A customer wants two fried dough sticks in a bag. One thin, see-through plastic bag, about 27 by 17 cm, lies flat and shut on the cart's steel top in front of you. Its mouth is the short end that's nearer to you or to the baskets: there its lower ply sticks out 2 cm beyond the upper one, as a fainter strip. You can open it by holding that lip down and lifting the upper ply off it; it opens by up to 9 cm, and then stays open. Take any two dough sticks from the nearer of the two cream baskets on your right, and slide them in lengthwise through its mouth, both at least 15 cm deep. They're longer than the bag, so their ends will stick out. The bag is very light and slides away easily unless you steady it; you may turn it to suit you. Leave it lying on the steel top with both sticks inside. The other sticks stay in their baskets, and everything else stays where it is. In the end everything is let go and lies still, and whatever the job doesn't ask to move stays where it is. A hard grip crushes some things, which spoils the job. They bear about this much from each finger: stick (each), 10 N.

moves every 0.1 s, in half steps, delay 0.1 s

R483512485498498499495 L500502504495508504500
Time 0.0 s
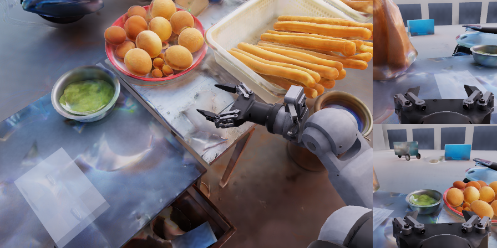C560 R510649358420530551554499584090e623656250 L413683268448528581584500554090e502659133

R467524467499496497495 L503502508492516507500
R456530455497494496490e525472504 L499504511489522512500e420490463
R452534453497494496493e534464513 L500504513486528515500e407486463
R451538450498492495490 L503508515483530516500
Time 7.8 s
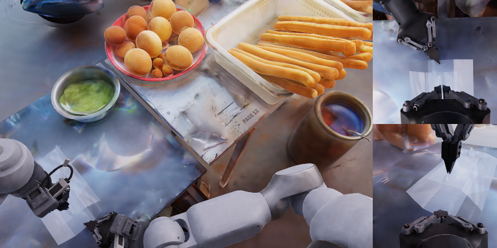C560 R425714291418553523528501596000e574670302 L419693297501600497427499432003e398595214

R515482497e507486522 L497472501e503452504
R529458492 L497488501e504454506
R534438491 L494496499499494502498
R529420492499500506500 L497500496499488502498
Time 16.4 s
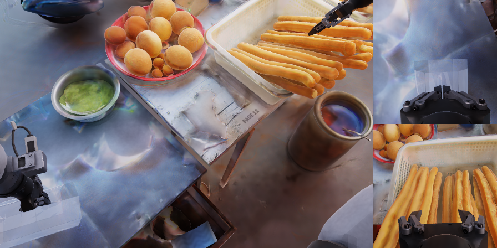C560 R591639407464590523572512568076e612544304 L409690298503600500530499405003e399583215

R543510517495512493500
R538510517496512495500
R527508514496508498500e472496524
R523506512496506498500e466490523
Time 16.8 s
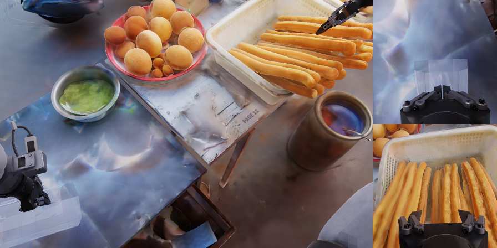C560 R597641410467592522577512563076e608543308 L409690298503600500530499405003e399583215

R527506509498506495500
R520502508500506496500
R517502506e477496515
R517502506498504499500e472496519
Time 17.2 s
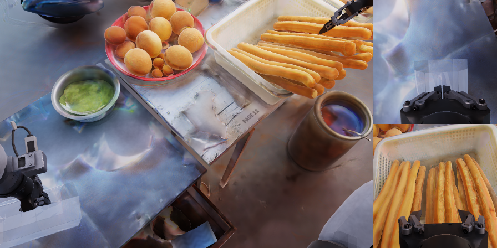C560 R600643412469592523579512560076e604543311 L409690298503600500530499405003e399583215

R521504507497504496500
R519502507497504496500
R509500505
R503500504e490498506
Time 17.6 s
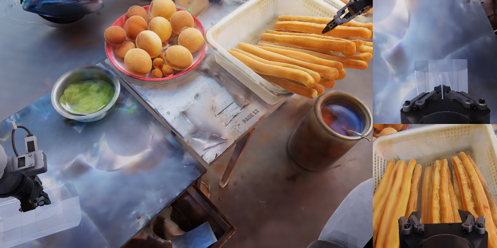C560 R602643412471593522580511559076e602543313 L409690298503600500530499405003e399583215

Re492496503
R504498500
R504496502
R502496501
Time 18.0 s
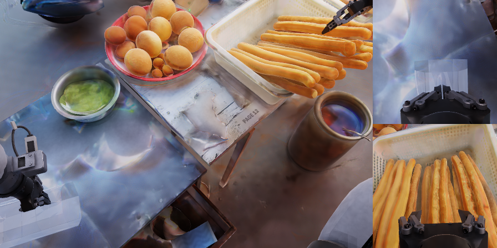C560 R603643412471593522580512558076e601543314 L409690298503600500530499405003e399583215

hold
hold
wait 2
R495518506
R489536512
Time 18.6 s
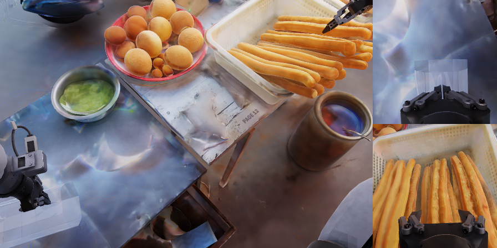C560 R602645413471593522580511558076e601544315 L409690298503600500530499405003e399583215

R485552512500500500495
R484556514500500500495
R483550511499500502495e484520528
R486544509e482518527
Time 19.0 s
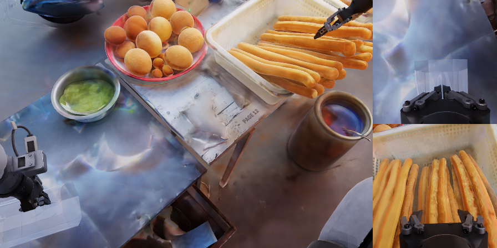C560 R599655416470593522580512558071e600548318 L409690298503600500530499405003e399583215

R496538507
R489534508
R493526505498500499495
R496514503500500500495
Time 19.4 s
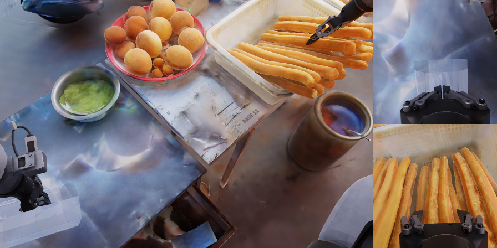C560 R597660418471593522580511558068e599550321 L409690298503600500530499405003e399583215

R499508502500500500494
R498508499499500502494e484500510
R498504499499500502494e481498511
R505500498499500497494
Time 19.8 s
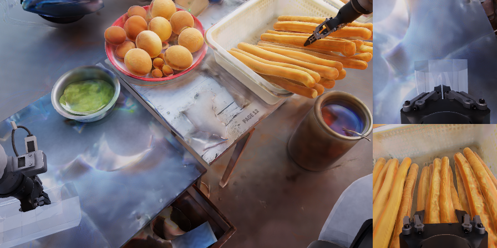C560 R597661418470593522580512558062e597551322 L409690298503600500530499405003e399583215

R503498499499500497494
R501498498500500500494
R501478498500500500494
R503456499500500500494
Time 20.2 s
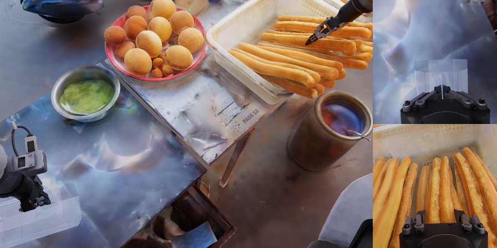C560 R597659417471593522580512558057e596549322 L409690298503600500530499405003e399583215

R495444502506500501495
R495446502512498504495e497462471
R483446494522496509507
R482444491529496510500
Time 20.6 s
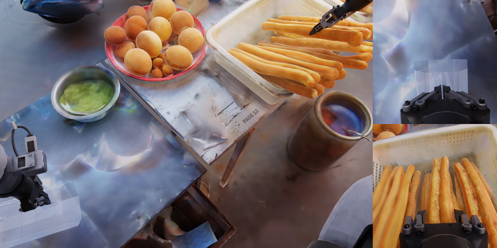C560 R595646418467588533579506561056e597541314 L409690298503600500530499405003e399583215

R476444485528496515500
R474446484528494515500
R480458487521496511500
R485470490514498507500
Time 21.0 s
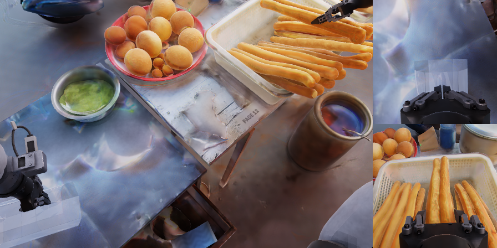C560 R591635417459578547577501564056e602535304 L409690298503600500530499405003e399583215

R492486494507498504500
R497496496e513500489
Re510502494
R497502501
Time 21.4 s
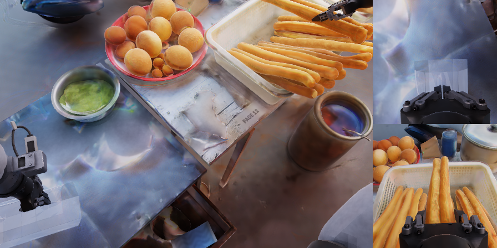C560 R591634416458577548576501565056e603534301 L409690298503600500530499405003e399583215

hold
hold
R474500480500496500500
R453498460500490500500
R448498453500488500500
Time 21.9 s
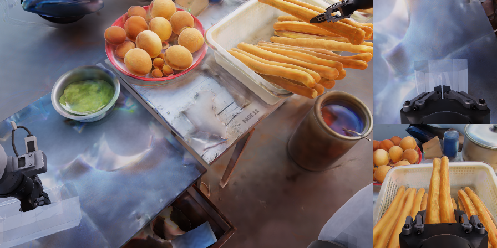C560 R585634412456577547573501568056e603532298 L409690298503600500530499405003e399583215

R450500452500488500500
R446500447498486499500
R446498447498486499500
R443498448500486500500e503484468
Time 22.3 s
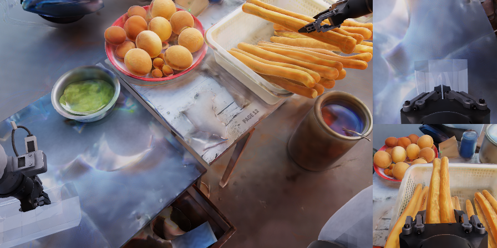C560 R575633402453577542567500574056e601528293 L409690298503600500530499405003e399583215

R443498448500486500500e506486467
R442496447500486500500
R443496448498486499500
R444498447498486499500
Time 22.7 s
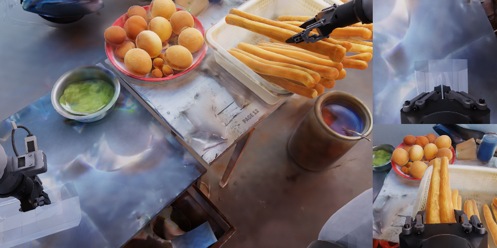C560 R564633391449578537559501580056e600525287 L409690298503600500530499405003e399583215

R444498447500486500500
R443498448500486500500
R442500447498486499500e505494473
R443500448500486500500e508496475
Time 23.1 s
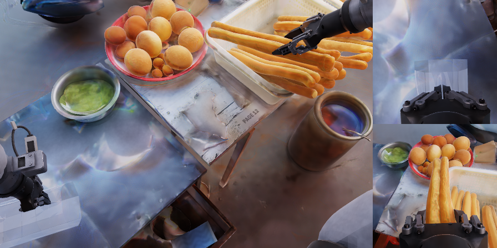C560 R552633381446578532552501586056e599522283 L409690298503600500530499405003e399583215

R443502448500486500500
R444506447499484497500
R443508448498484499500
R445514449500484500500e505500491
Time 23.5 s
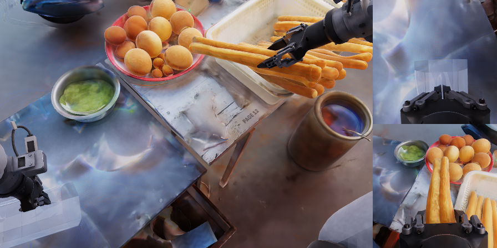C560 R541634371444579526542500591056e599521280 L409690298503600500530499405003e399583215

R447518450500486500500e509502496
R442518450500486500500
R442522450498484499500
R445528449497482501500
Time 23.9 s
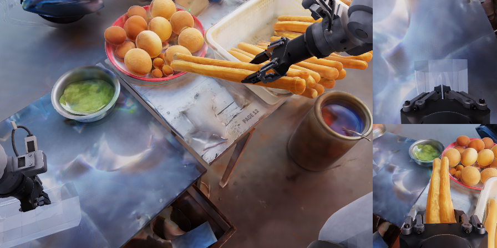C560 R532637363442579521534500594056e599521280 L409690298503600500530499405003e399583215

R446530452497482501500
R448534453497482501500
R449536456496480503500e515522537
R451540455496480503500e518526543
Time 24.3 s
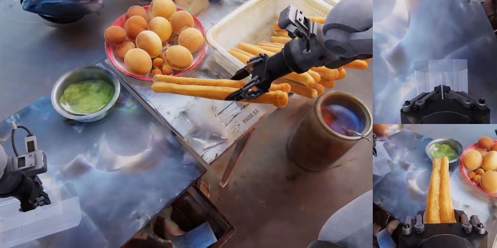C560 R520645353439578511520502598056e599524287 L409690298503600500530499405003e399583215

R451542459496482503500
R449544458496482503500
R453546460496482503500
R455548461496482503500
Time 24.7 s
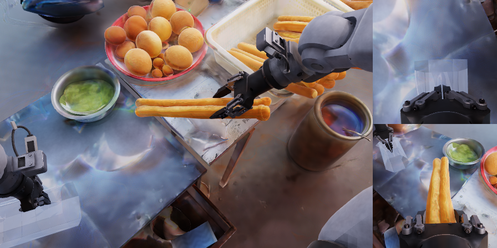C560 R510654346437577502508504600056e600530298 L409690298503600500530499405003e399583215

R457552462496482503500
R457552465496482503500e501546564
R460552468496482503500e501552564
R460552473496482503500
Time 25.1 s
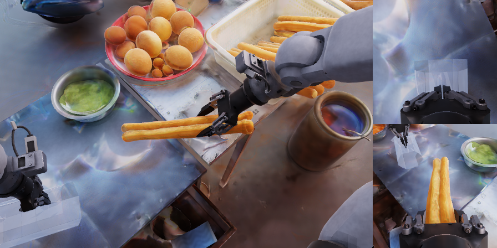C560 R503663339436576493496506600056e599537308 L409690298503600500530499405003e399583215

R460554473496482503500
R460554473496484503500
R460554473496484503500
R460554473496484503500
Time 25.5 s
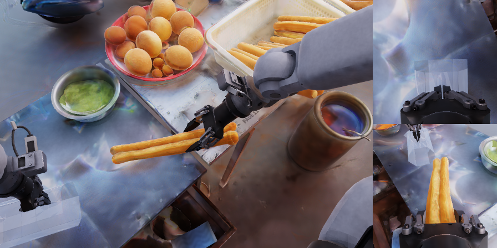C560 R494675332436575482482509598056e594548322 L409690298503600500530499405003e399583215

R460554473498484504500e473556553
R458554472498482504500e467556551
R458552472496482503500
R454550476496486503500
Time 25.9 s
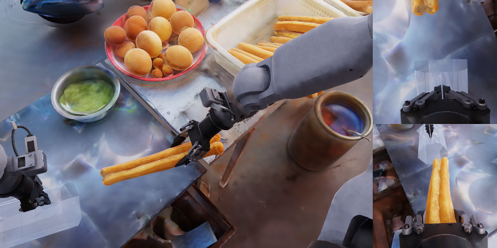C560 R486686326437573473470510595056e586558332 L409690298503600500530499405003e399583215

R449548476498490504500
R449546476498490504500
R448540475497494505500
R440538481499498506500e452546527
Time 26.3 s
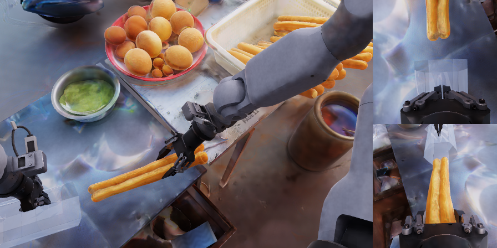C560 R475695321436570469465510593056e574566339 L409690298503600500530499405003e399583215

R441536479497500505500
R437530479497500505500
R435526478499498506500
R435524478499498506500
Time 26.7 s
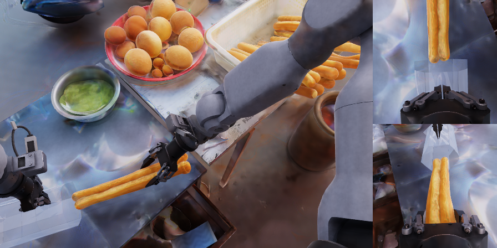C560 R463700318434568468465510593056e565573342 L409690298503600500530499405003e399583215

R435520478498500508500
R432516479498500508500
R430514478497498505500
R430512478e457536505
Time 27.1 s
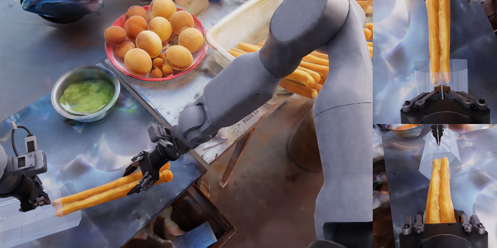C560 R448704312431564466464510593056e552580344 L409690298503600500530499405003e399583215

R430512478500500504500e459536501
R430512478
R431512476498500504500
R430512480
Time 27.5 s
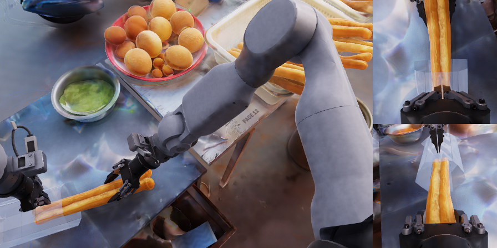C560 R436706308429562466464510593056e544586343 L409690298503600500530499405003e399583215

R431512480501500503500
R441510483
R454510485
R458510490e476526494
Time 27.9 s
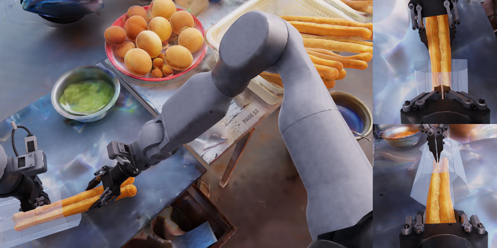C560 R424708305429561466464509593056e535591342 L409690298503600500530499405003e399583215

R459510488e476526494
R474506493499500502518
R490504497499498502518
R499502502500500500513
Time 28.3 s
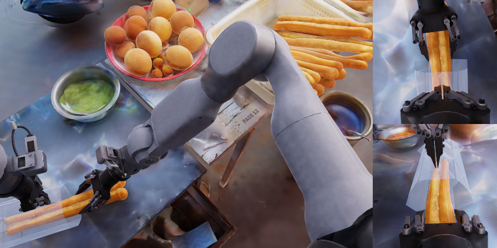C560 R419709303428561466464510593071e532593341 L409690298503600500530499405003e399583215

R500500500
R510480503
R521462507
R534440517
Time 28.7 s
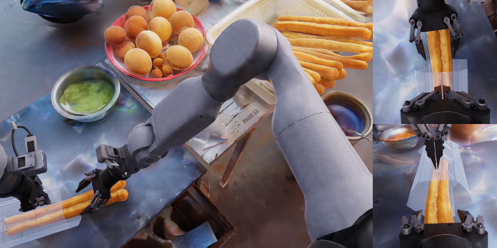C560 R421705304428561466464509593073e535590342 L409690298503600500530499405003e399583215

R542430515
R545428518
R545432517
R540448514
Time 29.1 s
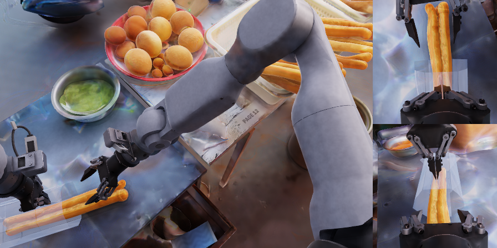C560 R429691308428561466464510593073e545581343 L409690298503600500530499405003e399583215

R529460508
R517484502
R506496501e513502502
R503502499e508506502
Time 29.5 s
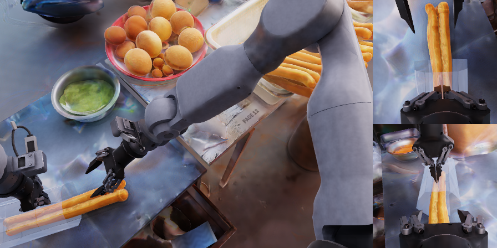C560 R433686310428561466464509593073e551576343 L409690298503600500530499405003e399583215

hold
hold
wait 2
R521486515503500495500
R541470530505500491500
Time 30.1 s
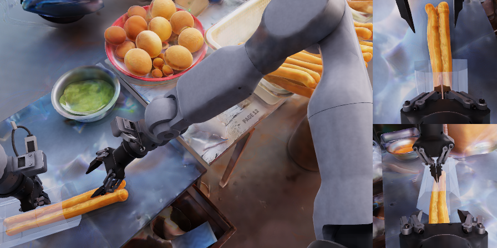C560 R435686310430563466464510593073e555574342 L409690298503600500530499405003e399583215

R558446550506502488500
R570438556506504483500
R573428564509504482500
R574430563509504482500
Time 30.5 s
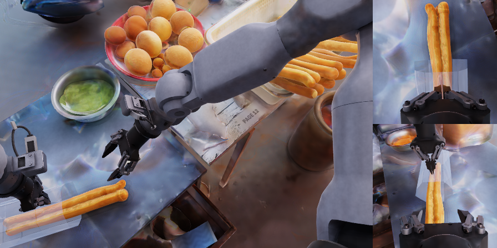C560 R451674323438573471468510594073e569564338 L409690298503600500530499405003e399583215

R573430564510504485500e581462470
R574432563508504484500e576470470
R573432564508504484500
R571430568511504483500
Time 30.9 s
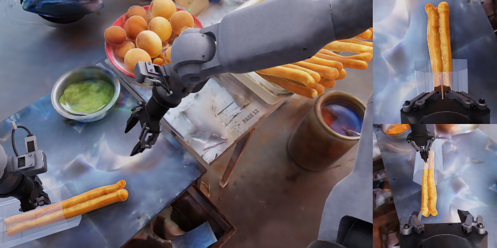C560 R467661335449583477470508595073e582555331 L409690298503600500530499405003e399583215

R573430572511504483500
R572428571509504482500
R572432571508506484500
R570434570510506485500e506440454
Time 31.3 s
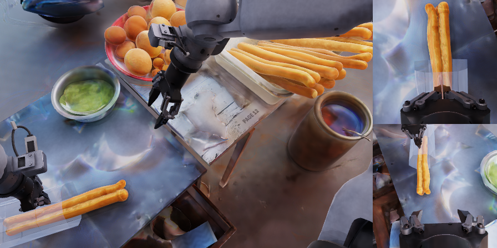C560 R481649346458589482473507596073e588548325 L409690298503600500530499405003e399583215

R562444559509504487500e492438453
R554450553509504487500
R552460547508504488500
R549462545508504488500
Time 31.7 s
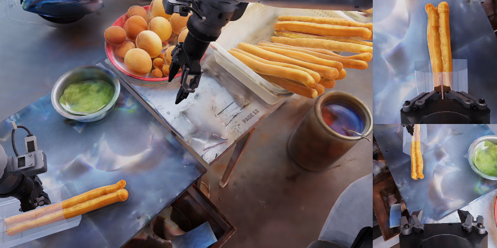C560 R493640356467593487475505597073e588539317 L409690298503600500530499405003e399583215

R551466544506504488500e481460468
R554468544506502488500e474456467
R558472545508504488500
R559476544508504488500
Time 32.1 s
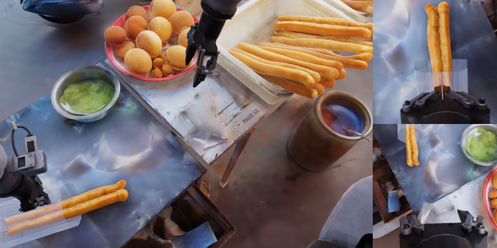C560 R504634364475596491477503597073e586533312 L409690298503600500530499405003e399583215

R560478540506502488500
R560480540506502488500e481476479
R560484540505512494500e496480478
R561486538502522501500
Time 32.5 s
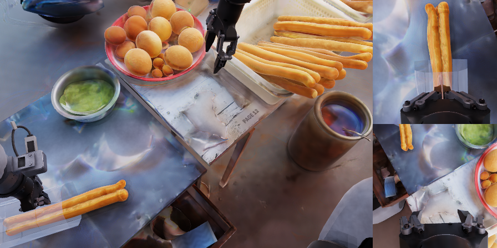C560 R518631372482598496483501599073e588530308 L409690298503600500530499405003e399583215

R564492537502526505500
R565494536501528507500
R564498533501528507500e525498482
R564500533501526507500e517494480
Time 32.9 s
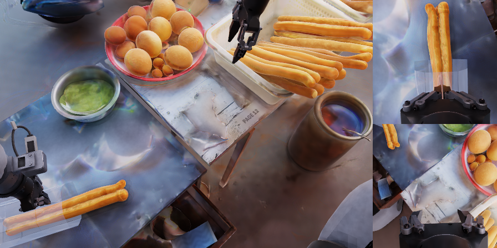C560 R529630377477597499500501600073e593531305 L409690298503600500530499405003e399583215

R568504533501526503500
R567506532502526505500
R566510529501526507500
R567512528501526507500e517502489
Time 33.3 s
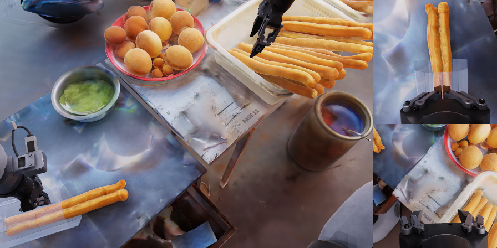C560 R543632383474597503518501598073e597531302 L409690298503600500530499405003e399583215

R567514528500524504500e508498488
R571516528501524503500
R567516528502526505500
R566518525502526505500
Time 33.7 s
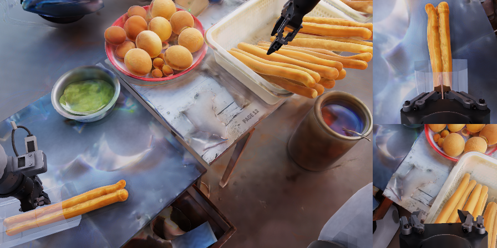C560 R558636389472595509537502593073e602533301 L409690298503600500530499405003e399583215

R567518528502524505500e505502498
R567518528499524506500e497500501
R574518527500524504500
R569518527502524505500
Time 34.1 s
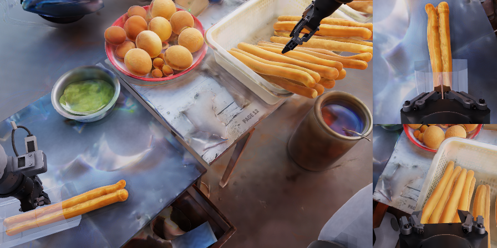C560 R571640394469594514552505585073e605535301 L409690298503600500530499405003e399583215

R568518526502524505500
R567516528500526504500e501506507
R569516529500526504500e497504510
R572518526501524503500
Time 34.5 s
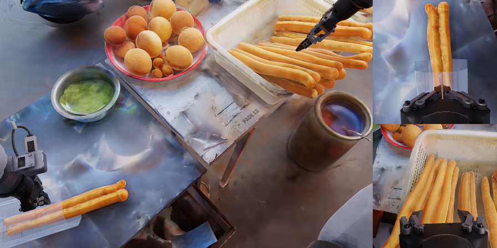C560 R582644398468593518564507576073e607537301 L409690298503600500530499405003e399583215

R545510517502514501500
R536508514501512503500
R536506518501514503500e493502510
R541510517501514503500e488500514
